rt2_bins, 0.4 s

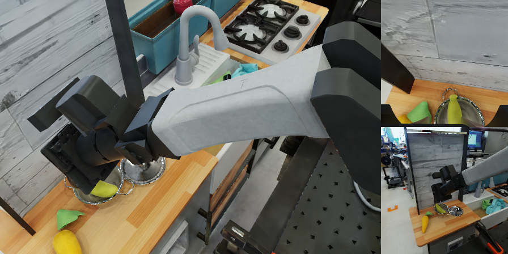R 631 185 94, 72 23 -66, 22 -97 -10, 48. Camera 299 310 603, 37 -50 -78, -80 -60 0

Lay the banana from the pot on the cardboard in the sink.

0 127 120 122 126 134 132 88
